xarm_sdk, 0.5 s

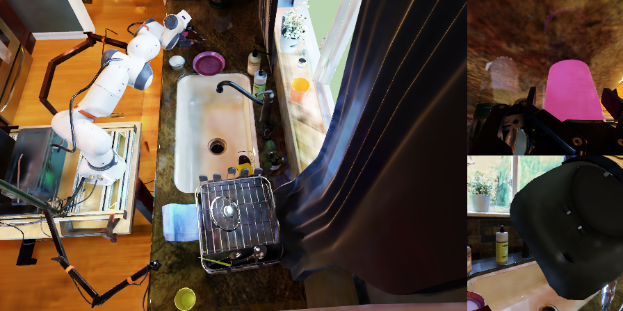R 312 875 43, 4 70 -71, -100 5 0, 88. Camera 572 -623 1303, 2 45 -89, 100 -3 1
arm.set_servo_cartesian([312.5, 875.3, 42.6, 179.9, 44.4, -93.1])
arm.set_gripper_position(847)

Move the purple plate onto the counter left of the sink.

arm.set_servo_cartesian([312.6, 876.0, 46.7, 180.2, 44.9, -92.9])
arm.set_gripper_position(846)
